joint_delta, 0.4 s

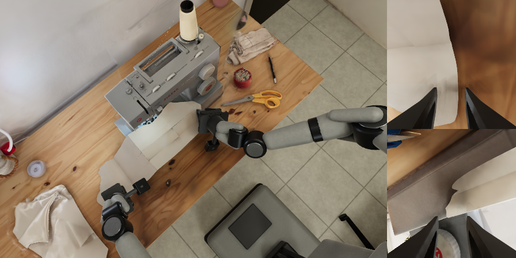R joints -53 24 -81 -81 -71 29 -50, 588 -70 103, 77 -15 -63, 42 85 31, 31. L joints -41 32 -36 -50 -37 -10 -60, 551 335 21, 13 -2 -99, -98 15 -14, 32. Camera 374 163 962, 21 -19 -96, -66 -75 0

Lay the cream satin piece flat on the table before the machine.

R507491503515500496505469 L505490505509490501505468
